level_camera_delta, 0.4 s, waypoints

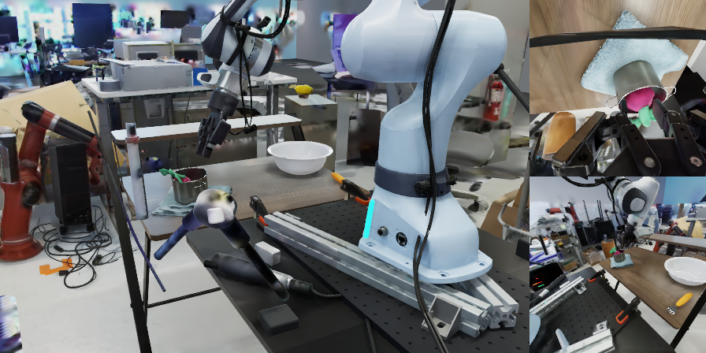R -162 358 1200, -36 87 -33, 47 -14 -87, 39. Camera 493, 0 33 94, 100 0 0

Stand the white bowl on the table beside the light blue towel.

R573506542525540462499
